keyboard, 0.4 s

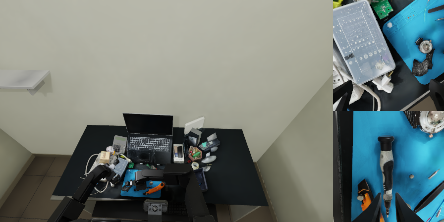R -197 1210 397, 0 100 -1, -14 1 99, 18. L -393 1127 453, 22 94 26, 77 0 -64, 99. Camera 1257, -1 72 69, 100 2 0

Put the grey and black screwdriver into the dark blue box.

R> f2
